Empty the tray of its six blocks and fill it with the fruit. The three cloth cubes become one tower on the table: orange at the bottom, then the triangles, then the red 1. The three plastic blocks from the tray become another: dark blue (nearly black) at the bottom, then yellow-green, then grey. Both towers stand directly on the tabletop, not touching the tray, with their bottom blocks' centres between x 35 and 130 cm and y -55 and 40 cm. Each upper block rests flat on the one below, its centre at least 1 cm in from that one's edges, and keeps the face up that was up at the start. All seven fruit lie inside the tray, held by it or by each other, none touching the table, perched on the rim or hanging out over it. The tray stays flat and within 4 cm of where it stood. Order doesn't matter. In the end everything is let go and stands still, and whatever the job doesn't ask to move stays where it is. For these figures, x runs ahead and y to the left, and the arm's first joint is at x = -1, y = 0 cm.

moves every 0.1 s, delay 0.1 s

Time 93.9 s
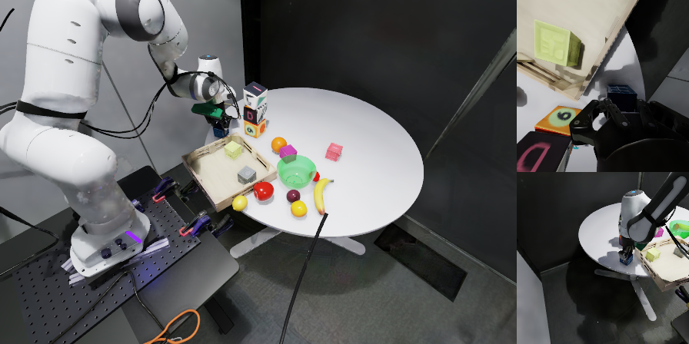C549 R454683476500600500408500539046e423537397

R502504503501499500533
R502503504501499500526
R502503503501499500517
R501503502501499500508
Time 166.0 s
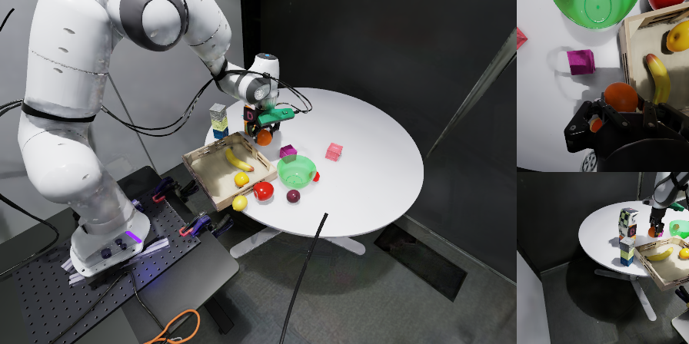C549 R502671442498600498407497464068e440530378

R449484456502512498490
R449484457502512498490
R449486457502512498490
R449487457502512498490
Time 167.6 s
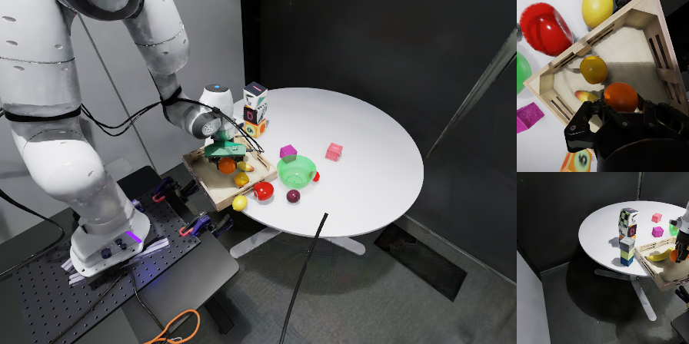C549 R467681413499600499400499495068e428519371

R493505496501503499490
R494505497501503499490
R494505498501503499490
R495504499502503499490
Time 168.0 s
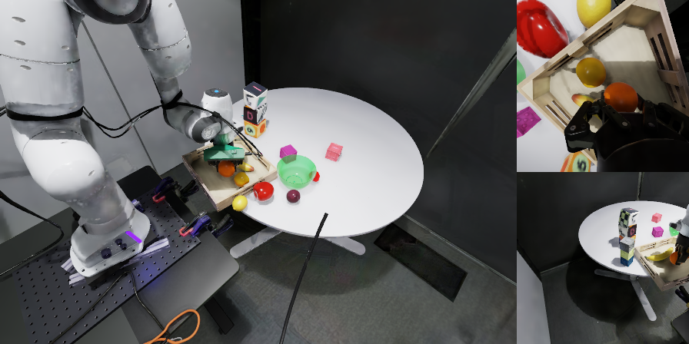C549 R467684412499600499400499496068e430520373

R496501499502503499490
R496499499502502499490
R496499499502502499490
R496499499502502499490
R496499499502502499490
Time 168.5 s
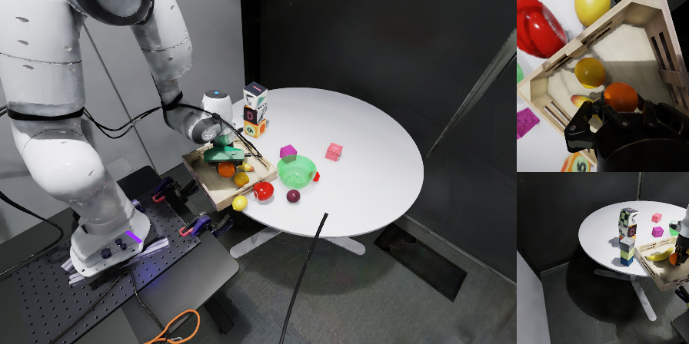C549 R467684412499600499400499496068e430521373

R495499499
R495499499
R495499499
R495499499
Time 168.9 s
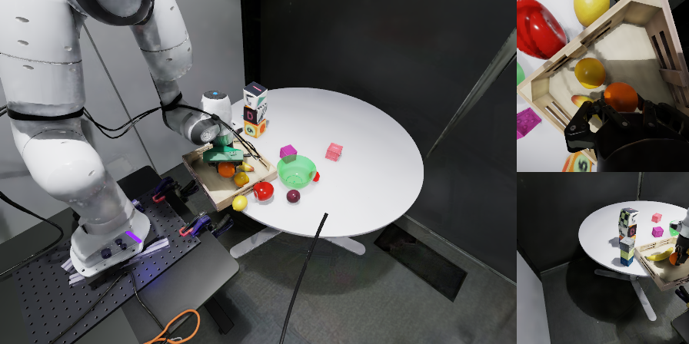C549 R467684412500600500400500497068e430521373

R495499499
R495499499
R495499499
R495499499
R495499499499500500518
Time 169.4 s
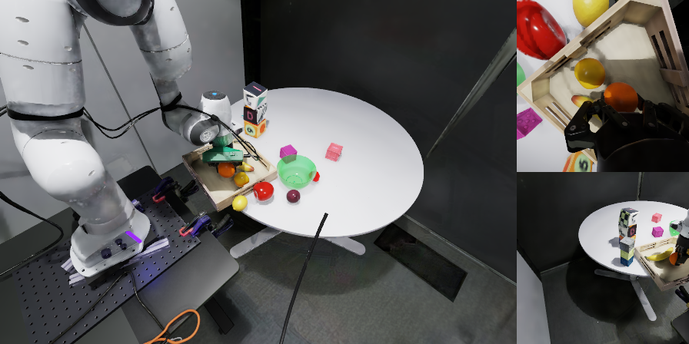C549 R467684412500600501400500498068e430521373

R495499499499500500518
R495499499499500500518
R496499499500500500513
R500497499
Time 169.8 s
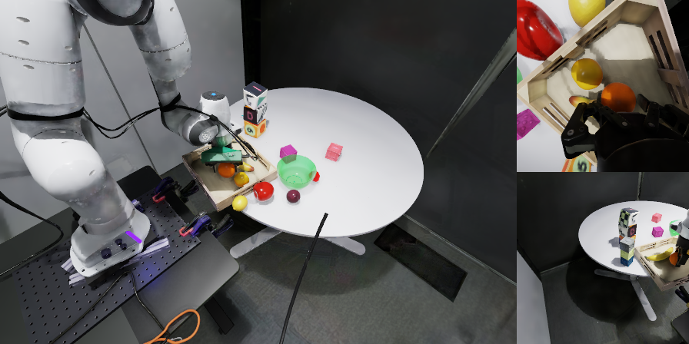C549 R465685412500600500400500498086e430521374

R503497499
R503496500
R503497499
R503497499
R503497499
R502497499
R501497499
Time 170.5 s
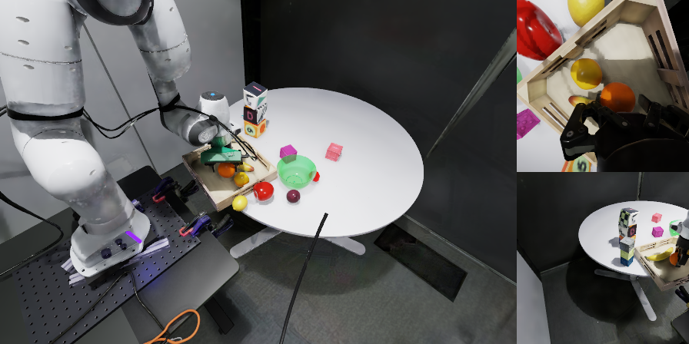C549 R465685412500600501400500498086e430521374

R497493495498500502500
R493489491496499504500
R491477490496499504500
R492466492497499503500
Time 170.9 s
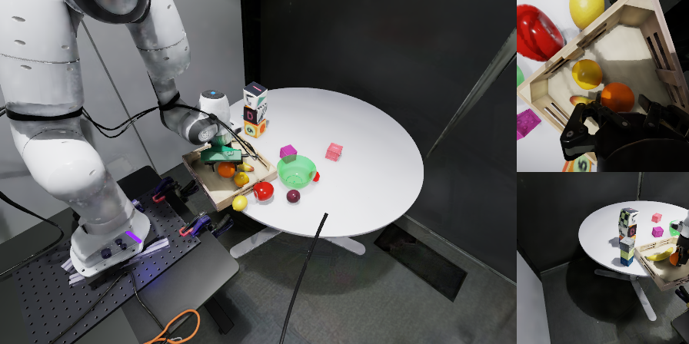C549 R465683411499600499400499499086e428518371

R500457488502498503500
R507451483507496503500
R517461473511495503500
R525474466512494503500
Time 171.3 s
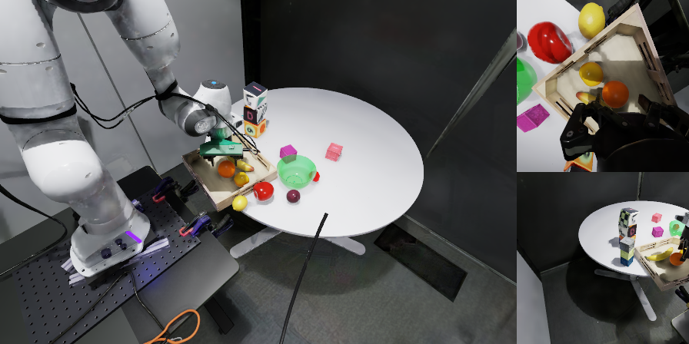C549 R468671408497600505400498498086e423513362

R528486463512494503500
R529494466512493503500
R529497470513493503500
R530498474514493503500
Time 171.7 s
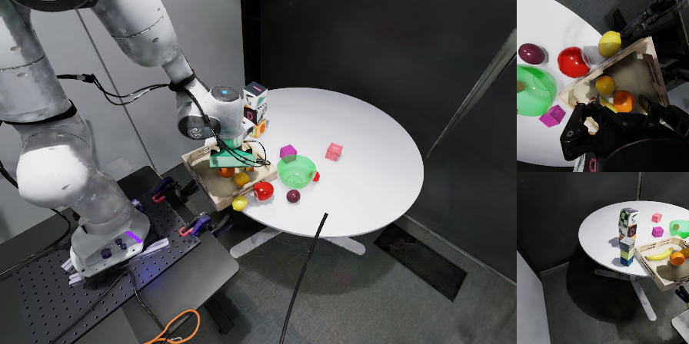C549 R477667395496599517400497494086e423510354

R523498487511494502500
R526499489511494502500
R528501490512493502500
R532502486514493502500
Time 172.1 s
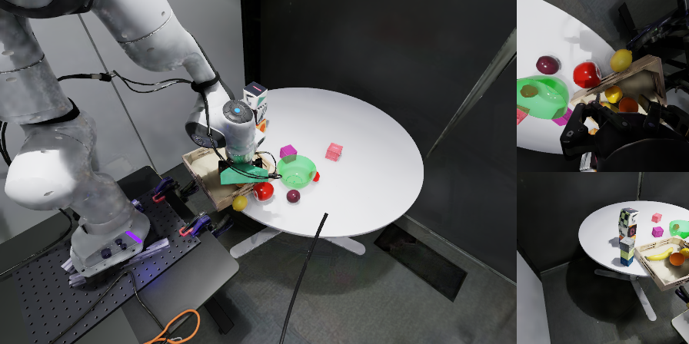C549 R485666387495596526401498490086e425510349

R527504490512495502500
R530506487512495502500
R533508485513495502500
R537508482514494502500
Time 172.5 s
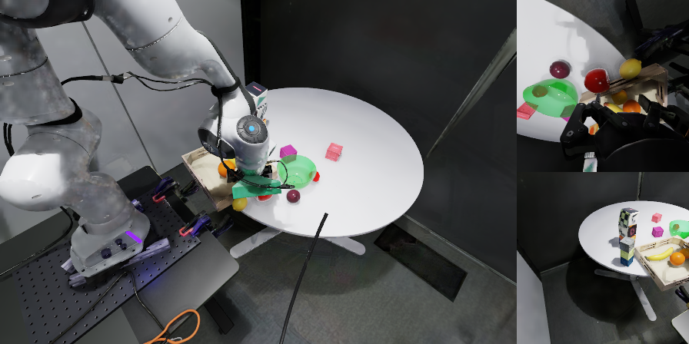C549 R492665380494593535401498486086e430512345

R532508486512496502500
R531514490512496502500
R527518496512495502500
R525521500512495502500
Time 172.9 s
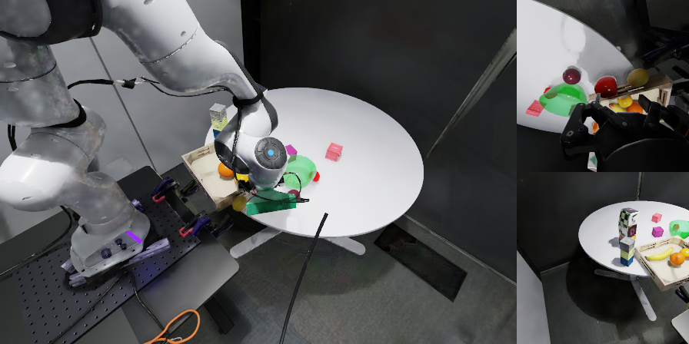C549 R500666374492589544401499483086e436515340

R523521500511496502500
R518518501509497501500
R513517505507497501500
R508515509505498501500
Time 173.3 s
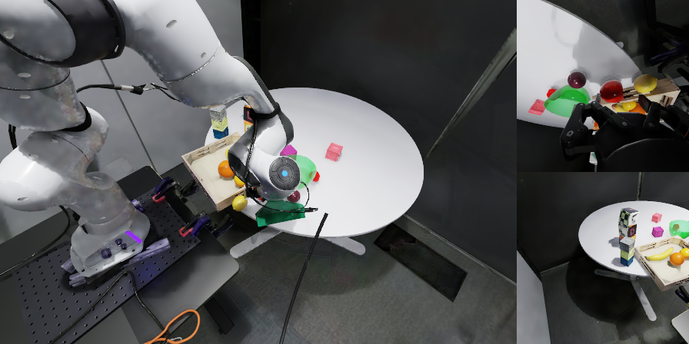C549 R505670372490586549402500480086e442519338

R505515512505498501500
R503514513504498501500
R503514514504498501500
R503515514504498501500
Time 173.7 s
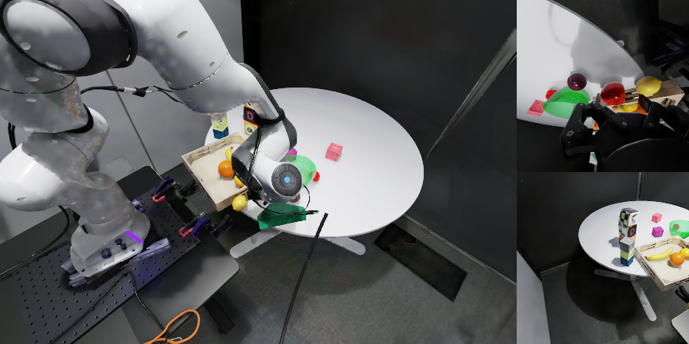C549 R505673374489585551402500480086e445521337

R503514513504498501500
R504512511503499500500
R504510509503499500500
R505508508
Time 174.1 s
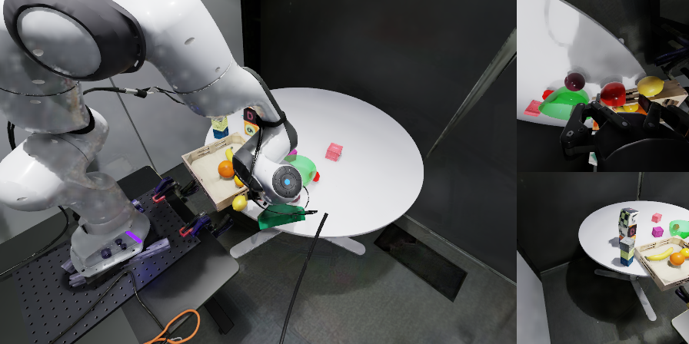C549 R504674375489585552402499479086e447522337

R505508507
R505508507
R504507506
R502506504
